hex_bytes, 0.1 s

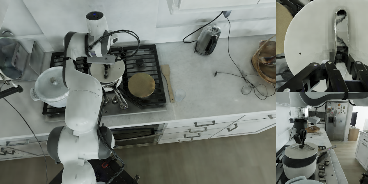R -179 833 601, -1 100 -1, -100 -1 7, 21. Camera 1050, 0 89 46, 100 0 0

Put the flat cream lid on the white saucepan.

8018338037FD7F281CFE7
